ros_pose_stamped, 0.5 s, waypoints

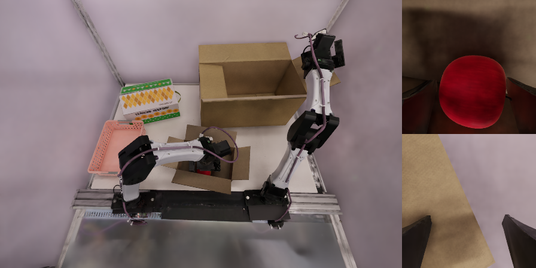R 496 -581 340, 58 -75 -32, -38 -60 71, 87. L 139 -20 39, 26 6 -96, 0 -100 -6, 86. Camera -128 -5 838, 50 -1 -87, -2 -100 -1
right_pose: {position: {x: 0.4956, y: -0.5809, z: 0.3397}, orientation: {x: 0.812, y: -0.028, z: 0.373, w: 0.448}}
right_gripper: {position: 0.0866}
left_pose: {position: {x: 0.1391, y: -0.0203, z: 0.0393}, orientation: {x: -0.991, y: 0.005, z: -0.130, w: 0.030}}
left_gripper: {position: 0.0864}

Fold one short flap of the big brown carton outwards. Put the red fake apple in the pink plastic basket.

right_pose: {position: {x: 0.5004, y: -0.5741, z: 0.3602}, orientation: {x: 0.804, y: -0.027, z: 0.397, w: 0.443}}
right_gripper: {position: 0.0862}
left_pose: {position: {x: 0.1400, y: -0.0183, z: 0.0381}, orientation: {x: -0.991, y: 0.004, z: -0.132, w: 0.032}}
